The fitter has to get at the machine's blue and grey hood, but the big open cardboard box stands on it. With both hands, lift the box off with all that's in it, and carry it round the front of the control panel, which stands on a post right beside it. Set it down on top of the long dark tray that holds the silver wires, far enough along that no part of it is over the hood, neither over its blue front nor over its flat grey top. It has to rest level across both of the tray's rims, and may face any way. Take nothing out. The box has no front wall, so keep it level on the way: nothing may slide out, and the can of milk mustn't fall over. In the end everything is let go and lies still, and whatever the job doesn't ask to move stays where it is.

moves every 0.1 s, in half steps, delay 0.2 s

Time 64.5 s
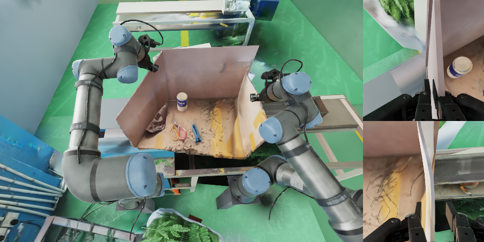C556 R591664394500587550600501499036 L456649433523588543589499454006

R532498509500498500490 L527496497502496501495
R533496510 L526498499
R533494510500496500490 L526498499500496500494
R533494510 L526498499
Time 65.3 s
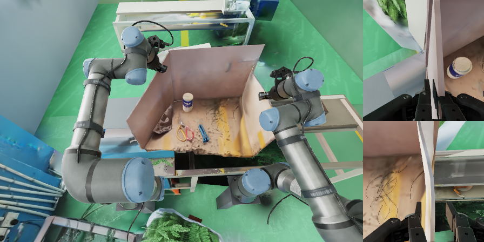C556 R602665398498587549600500503036 L467649432521588544590500457006

R534494513 L527496502
R534494513502496501490 L527496502502496501495
R532494512 L527494502
R533492510 L528494500
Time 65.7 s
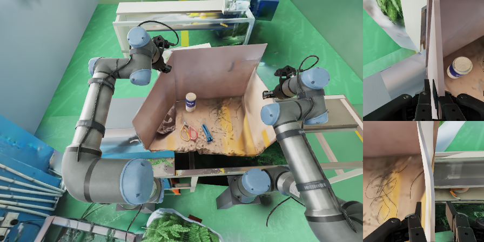C556 R607665400498587549600500504036 L471650431521588543591499458006

R532492512501498498490 L525494501
R531492511 L526496499502498501494
R531492513503496499490 L525496501502496501494
R531494511 L526494503
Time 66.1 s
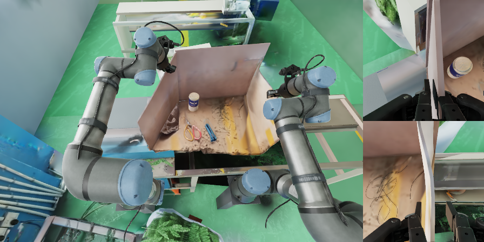C556 R613665402497587549600500506036 L476649431520588544591500459006

R531492513 L526494503
R532492512500498500490 L526494503503496499494
R534492513 L527494502
R534492513500496500490 L527494502
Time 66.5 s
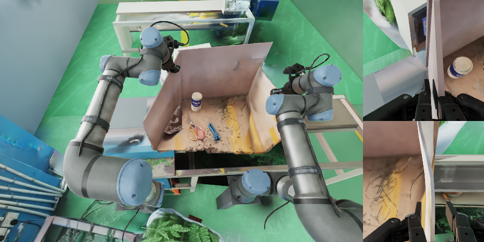C556 R619665404496587549600501508036 L482650431519588544592500461006

R531494513 L527494502
R530492512 L526494503502498501494
R530494512 L526494503
R532492512503498499490 L526496503500496500495
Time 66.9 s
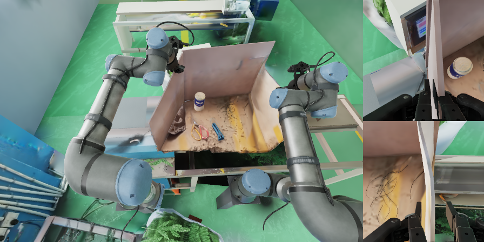C556 R624665406495587548600501509036 L487649431518588545593500462006

R533492514 L528496504
R533490514 L528496504
R531492513503498499490 L528494504502496501494
R534492513 L529494503
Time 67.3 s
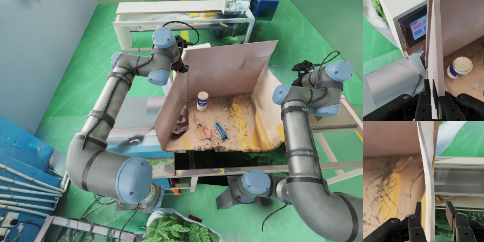C556 R629665408494587548599501510036 L492650431518588544593500464006

R531492513503496499490 L528494504
R530492512 L525496505
R530492512 L525496505503498499495
R531492513 L527494506
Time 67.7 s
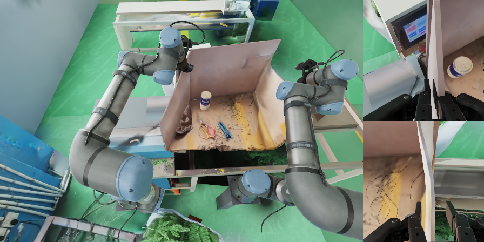C556 R634665410494587549599501512036 L496650432517588545594500465006

R533492514503498499490 L528494504
R533492514 L529494505502498501495
R531492513 L528496504
R530492515500498500490 L528494507502496501494
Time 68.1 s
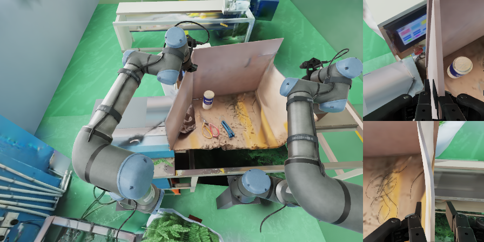C556 R640665413493587549599501513036 L502650432517588545594500466006

R531492513 L528496504
R530492512 L527496506
R530494512503498499490 L525496505
R529492514 L527494506500498500495
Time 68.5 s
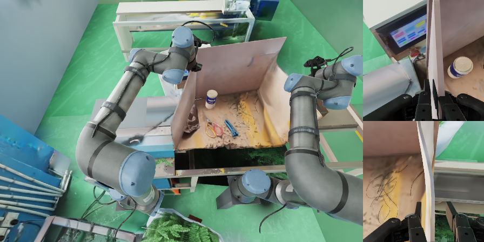C556 R645665415492587548599501514036 L506649433515588546595500468006

R533492514 L529496505
R531492513501498498490 L528494507
R533492514 L528496507503498499494
R531492513 L528496507
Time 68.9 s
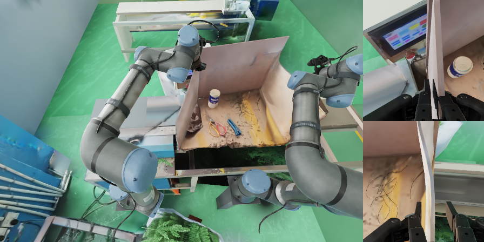C556 R651665418492587549599501515036 L512650434515588545595500468006

R531492513503498499490 L528496507
R530494512 L527494506500498500494
R530494512 L527494506
R531492513 L528496507
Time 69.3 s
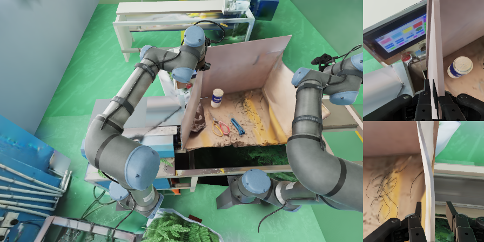C556 R656665420492587548599501516036 L517650435515588546595500469006

R533492514500498500490 L530496508503498499495
R533492514 L530496508
R531494513 L527496509
R532494512 L529496510
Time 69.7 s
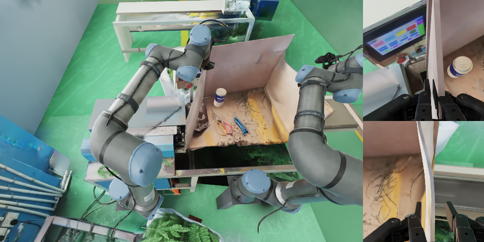C556 R661665422491587548599501517036 L522650436515588546595500470006

R531494513503498499490 L528496507500498500495
R530494512 L528496507
R530494512 L526498508
R530494512 L527500509
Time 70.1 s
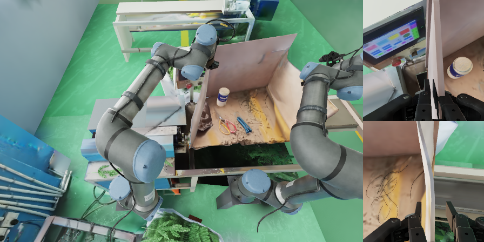C556 R667665424490587548598501518036 L528650437514588546596500471006

R531496513 L528502507503498499495
R531498513503498499490 L530502508
R533498514 L530502508
R531498513 L529500510
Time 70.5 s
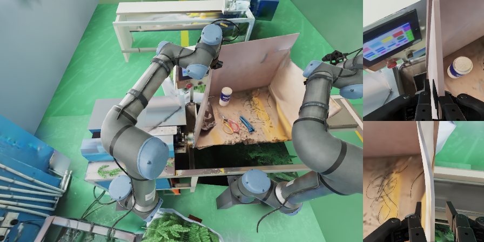C556 R672666426490587548598501518036 L532651438514588546596500471006

R531496513 L529500510
R530496512 L527500509503498499495
R531496513503498499490 L529502510
R531498513 L527504509
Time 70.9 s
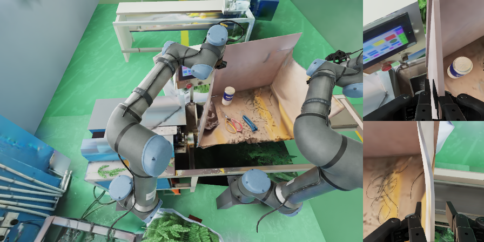C556 R677667429490587549598501519036 L538651440514587547596500472006

R531498513 L531502511
R531498513 L529502510
R531498513504500498490 L529502510
R531500513 L530504508503498499495
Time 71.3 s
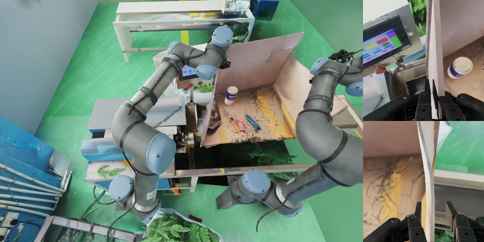C556 R682668431490587549598501520036 L543653441514587547596500472006

R531498513 L528504507
R531498513 L527502509
R521496508 L518500508
R519496507 L517500507
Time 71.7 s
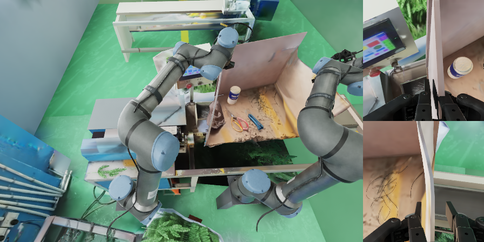C556 R688669433490586550598500520036 L548654443514587548596500473006

R519494507 L516498505
R524494511501498498490 L519498507
R522494510 L518498506
R520494509 L517498507
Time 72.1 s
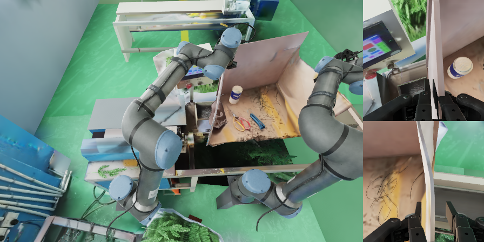C556 R692669435490586550598500520036 L552655444514587548596500473006

R518494506 L515496506
R516494505 L513496505503498499495
R515494506 L511496504
R513494505 L510496506
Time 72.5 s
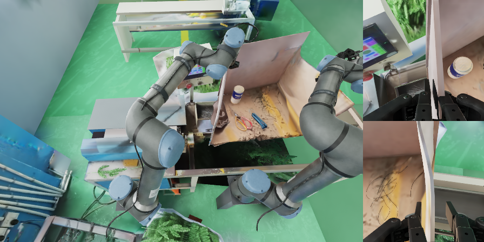C556 R694670436490586550598500520036 L555655444514587548596500473006

R513494505 L510496506
R511492504 L509496505
R510492503 L507496504
R510492503 L505496503
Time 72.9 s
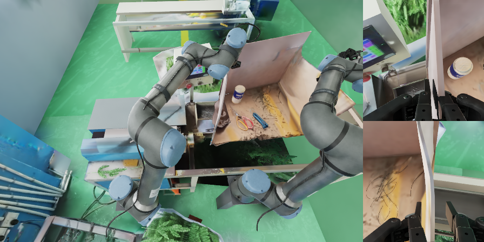C556 R697670437490586550598499520036 L557656445514586549597500474006

R508494502 L505498503
R509492505 L505496503
R508494502 L505496503
R508492502503498499490 L505496503
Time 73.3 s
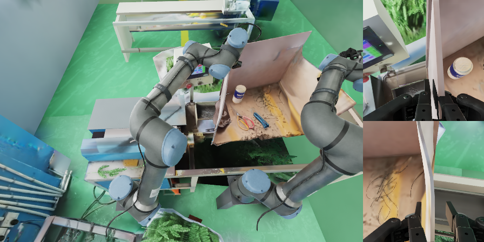C556 R698670438490586550598499520036 L558656446514586549597499474006

R506494501 L503496502
R507492504 L503496502
R507492504 L503496502
R508492502 L505496503
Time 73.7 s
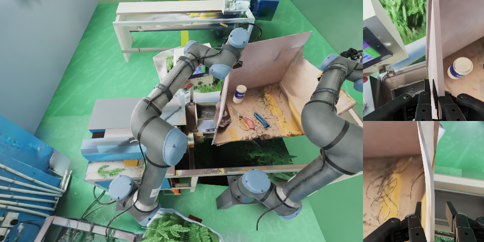C556 R699670438490586550598500521036 L559656446514586549597500474006

R508492502 L505496503
R506492501 L505496503
R507492504 L503496502
R506492501 L503496502
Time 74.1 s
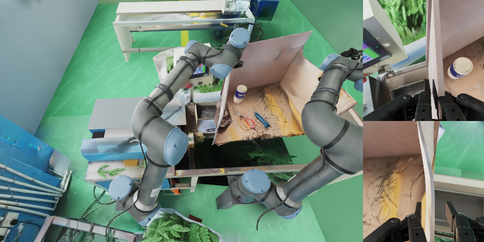C556 R700670438490586550598499521036 L560656446514586549597500474006

R505492503 L502496501
R503492499 L501496503
R502492501 L499496502
R502492501 L499496502
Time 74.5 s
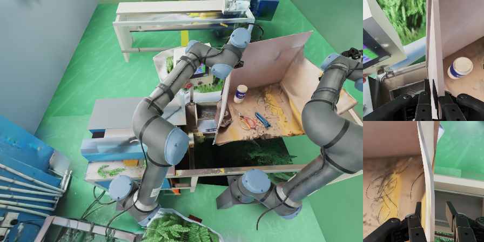C556 R700670439490586550598499521036 L561656446514586549597499474006

R502492501 L499496502
R500494500 L500496500
hold
hold
hold
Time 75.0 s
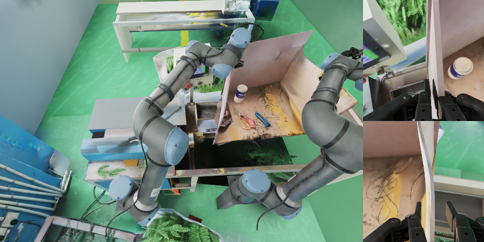C556 R701669439490586550598499521036 L561656446514586549597500474006

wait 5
R500502500 L500500500
L500502500
R500504500 L500504500
R500504500 L500504500
R500506500 L498504499
R500504500 L498504499
R500504500 L498504499
R500504500 L500504500
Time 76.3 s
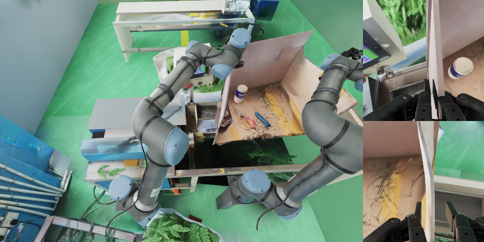C556 R701670439490586551598499521036 L561656446514586549597500474006

R500506500 L499504502
R500506500 L499504502
R500506500 L499506502
R500504500 L500504500
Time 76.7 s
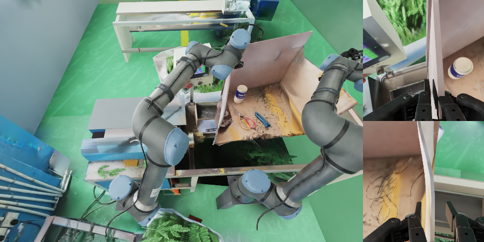C556 R701671439490586551598499521036 L561657446514586549597500474006

R500504500 L500504500
R500506500 L498506499
R500506500 L498506499
R500506500 L498508499
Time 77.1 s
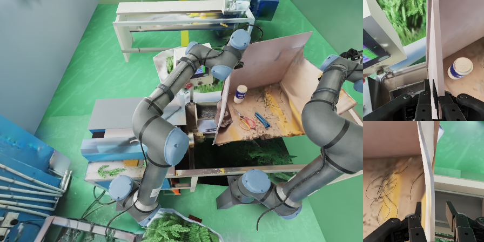C556 R701671439490586551598499521036 L561657446514586549597499474006

R500500500 L500500500
hold
hold
hold
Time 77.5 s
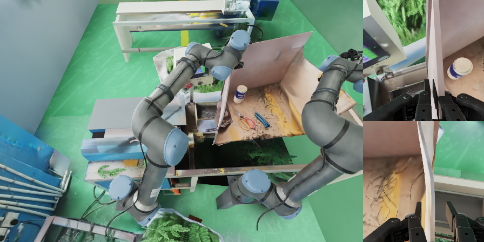C556 R700672439490586551598499521036 L561657446514586549597499474006

hold
R504508500 L506504501
R508516502501500503490 L509506501501500503495
R508516502501500503525 L508506502501500503531
R503512502501500503525 L503504502501500503531
R502504501500500500525 L501506503500500500530
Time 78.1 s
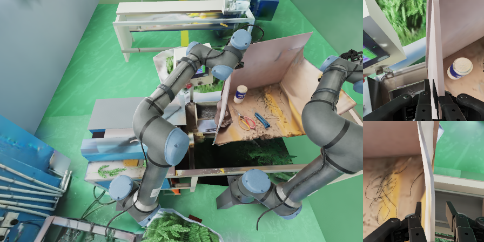C556 R701673439490585551598499521036 L562657446513586549597500474007

R500504500499500502517 L502508501498500499517
R498504499 L503510499497500501505
L501506498
R499506502 L500506500
